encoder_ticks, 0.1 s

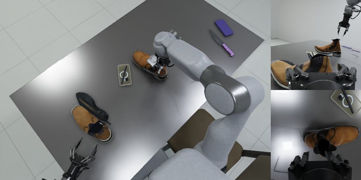R joints -85 -73 25 89 55 6 -53, 520 -397 210, 18 -25 -95, 97 20 13, 44. L joints 138 -12 -79 -124 -76 -11 31, 383 159 144, 54 -83 -14, -81 -56 18, 88. Camera 146 36 1104, 33 -22 -92, -56 -83 0
1078,1213,2332,3063,2669,2121,1442,44,3623,1909,1144,634,1182,1927,2403,88

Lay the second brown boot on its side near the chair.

1086,1214,2335,3061,2667,2126,1429,44,3623,1909,1145,634,1182,1927,2403,88
